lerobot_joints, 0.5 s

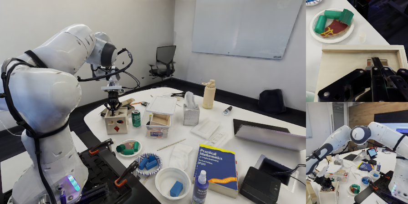R joints 33 66 18 -67 -19 85 3, 394 358 141, -46 -56 -69, -76 65 -1, 0. Camera -25 -455 650, 63 64 -43, 71 -71 -2
{"j1.pos": 32.6, "j2.pos": 66.5, "j3.pos": 17.9, "j4.pos": -67.3, "j5.pos": -18.9, "j6.pos": 84.8, "j7.pos": 3.2, "grip.pos": 0}

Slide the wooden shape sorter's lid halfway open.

{"j1.pos": 30.6, "j2.pos": 68.1, "j3.pos": 16.4, "j4.pos": -64.2, "j5.pos": -19.7, "j6.pos": 84.0, "j7.pos": -0.4, "grip.pos": 0}
